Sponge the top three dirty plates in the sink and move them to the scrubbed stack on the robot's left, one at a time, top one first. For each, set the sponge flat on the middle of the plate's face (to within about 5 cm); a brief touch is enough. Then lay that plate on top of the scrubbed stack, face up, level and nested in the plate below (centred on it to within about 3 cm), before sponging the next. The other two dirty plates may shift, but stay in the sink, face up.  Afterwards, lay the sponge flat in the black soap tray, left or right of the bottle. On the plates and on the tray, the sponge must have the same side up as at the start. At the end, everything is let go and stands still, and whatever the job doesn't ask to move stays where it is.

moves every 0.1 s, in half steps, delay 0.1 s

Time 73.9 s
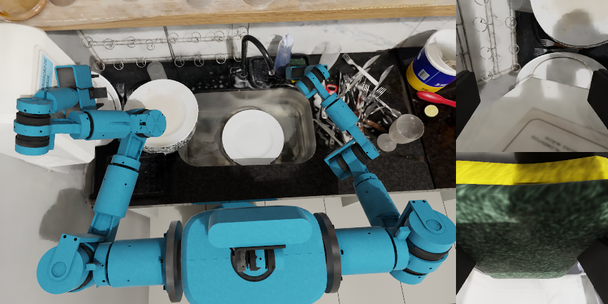C572 R577786431497585553400500494066e615742327 L408693357497583556505556418072e447692331

R501478490500500500505
R502460478
R500446468
R501438461
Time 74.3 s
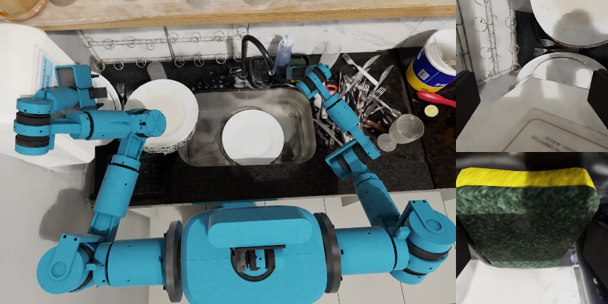C572 R576779426497585553400500493072e617742326 L408693357497583556505556418072e447692331

R503442435
R505450410
R505470426
R503484452e500524479
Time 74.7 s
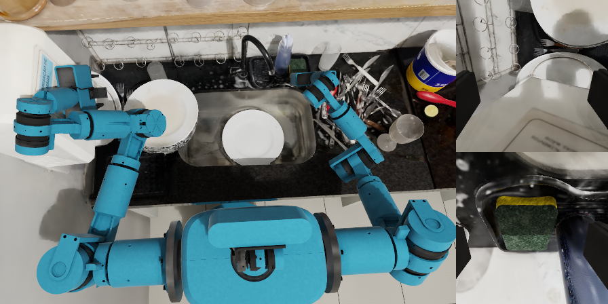C572 R577769412496585553400500493072e620745324 L408693357497583556505556418072e447692331

R504492477e495516487
R498498492
hold
hold
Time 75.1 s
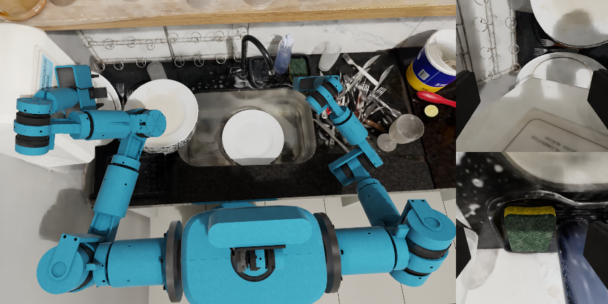C572 R578768408497585553400500494072e620748322 L408693357497583556505556418072e447692331

hold
hold
hold
hold
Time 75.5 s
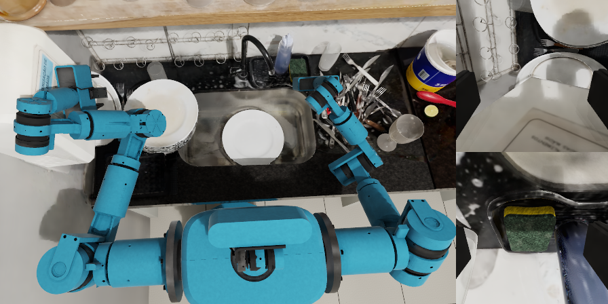C572 R578768408497585553400500494072e620748322 L408693357497583556505556418072e447692331

hold
hold
hold
hold
